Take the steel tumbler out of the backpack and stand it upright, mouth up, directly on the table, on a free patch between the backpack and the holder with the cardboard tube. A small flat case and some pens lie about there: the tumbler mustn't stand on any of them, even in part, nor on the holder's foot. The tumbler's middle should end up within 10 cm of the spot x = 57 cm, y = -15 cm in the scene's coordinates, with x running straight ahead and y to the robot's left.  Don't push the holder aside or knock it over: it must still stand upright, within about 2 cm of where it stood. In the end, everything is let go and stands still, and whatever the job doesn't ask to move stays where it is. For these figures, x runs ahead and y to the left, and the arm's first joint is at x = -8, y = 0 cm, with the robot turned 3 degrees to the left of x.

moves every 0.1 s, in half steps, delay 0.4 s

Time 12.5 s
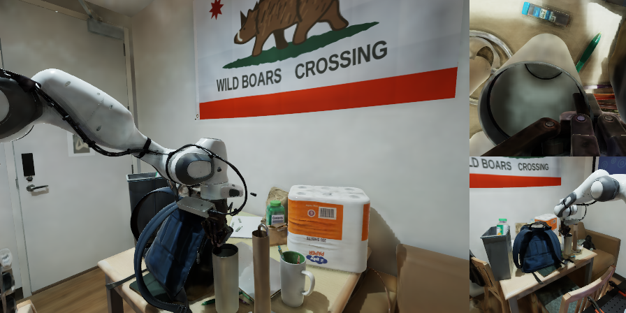C507 R484596417502600498429503570005e392491351

R511528508
R513530509
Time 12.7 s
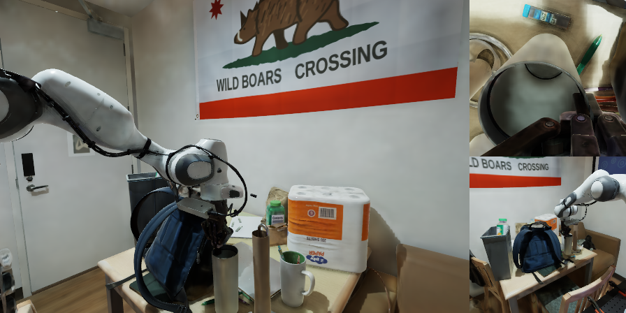C507 R483596417501600498429503570005e392491351

R514530511
R515530513
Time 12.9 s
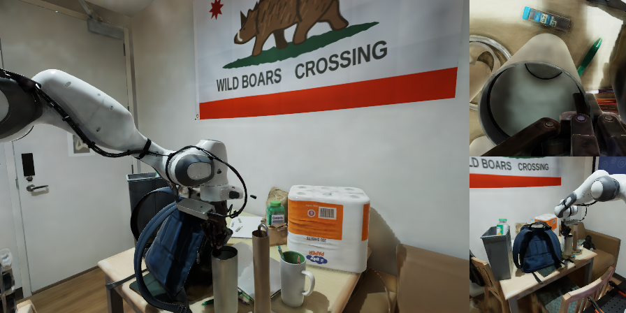C507 R483597416501600497429503570005e392491351

R518526514
R518522514
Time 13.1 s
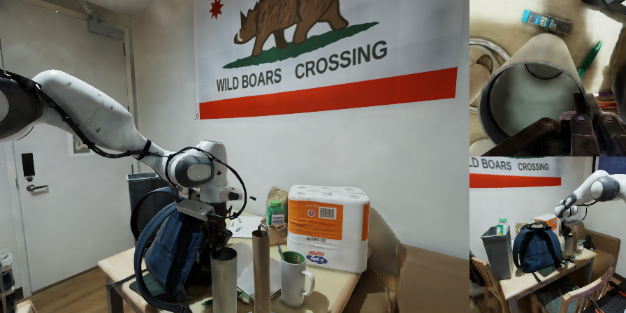C507 R483598416500600497429502570005e392491351

R518518516505500496496
R518516516505500496496
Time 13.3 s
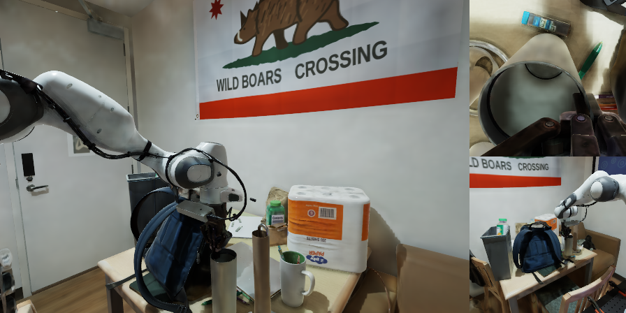C507 R482599416500600497429502570005e392491351

R518516516505500496496
R518516516505500496496
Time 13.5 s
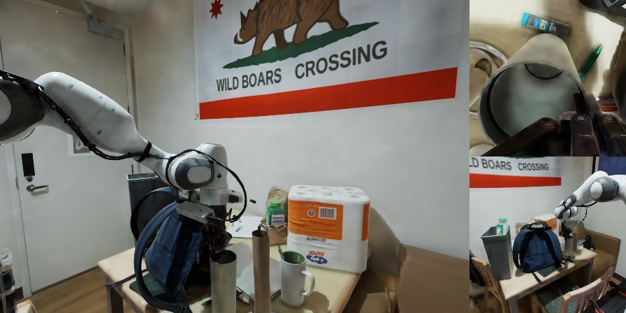C507 R482600415500600496429502570005e392491351

R515516513
R511512510
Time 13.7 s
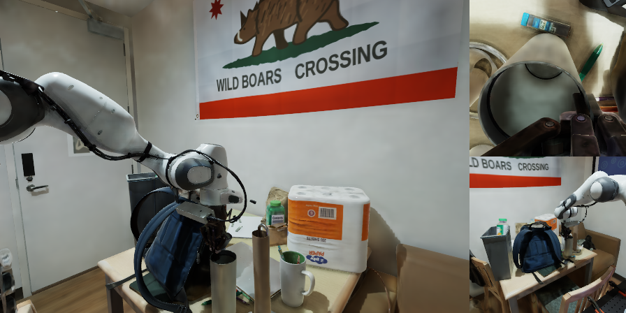C507 R482600415500600496429502570004e392491351

R508506507
R507506506502500499534
